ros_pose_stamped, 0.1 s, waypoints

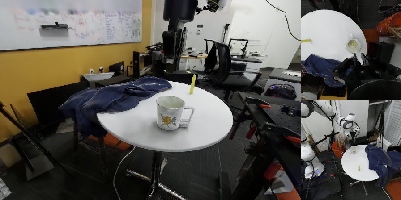R 521 148 201, 0 3 -100, 8 100 3, 26. Camera 460 521 282, 27 -85 -45, -94 -33 4
pose: {position: {x: 0.5209, y: 0.1481, z: 0.2008}, orientation: {x: 0.042, y: 0.999, z: 0.017, w: 0.001}}
gripper: {position: 0.0259}

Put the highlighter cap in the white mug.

pose: {position: {x: 0.5151, y: 0.1437, z: 0.2014}, orientation: {x: 0.039, y: 0.999, z: 0.003, w: -0.006}}
gripper: {position: 0.0257}
